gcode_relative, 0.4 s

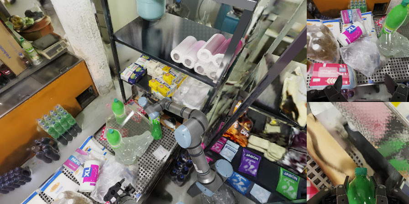R 753 -377 88, 12 -48 -87, -67 -68 28, 47. L 374 313 418, 49 1 -87, -1 -100 -1, 88. Camera 178 274 1341, 38 -45 -81, -76 -65 0

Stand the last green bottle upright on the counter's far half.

T1 G91 G1 X0.8 Y-7.2 Z-8.9 A0.2 B-0.8 C0.2 S46.4
T2 G91 G1 X0.0 Y0.0 Z0.0 A0.0 B0.0 C0.0 S87.6
